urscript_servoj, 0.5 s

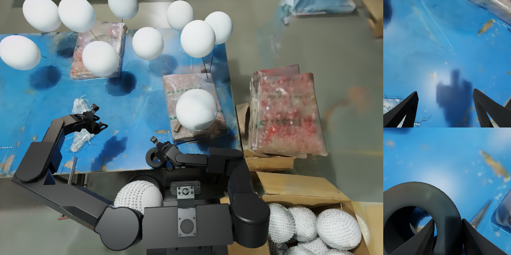R joints -46 4 83 -93 -44 -37 62, 389 144 95, 37 40 -84, 74 -67 0, 34. L joints 92 -63 -114 60 83 -46 -27, 516 440 224, 42 -41 -81, -69 -72 0, 67. Camera -24 -21 1209, 44 -1 -90, -4 -100 -1
servoj([-0.8092, 0.0715, 1.4425, -1.6229, -0.7608, -0.6409, 1.0885]) # right
rq_move(169) # right
servoj([1.6102, -1.1053, -1.9877, 1.0544, 1.4415, -0.8031, -0.4797]) # left
rq_move(85) # left

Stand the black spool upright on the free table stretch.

servoj([-0.8975, -0.0727, 1.4017, -1.3316, -0.8530, -0.4361, 1.0004]) # right
rq_move(255) # right
rq_move(81) # left
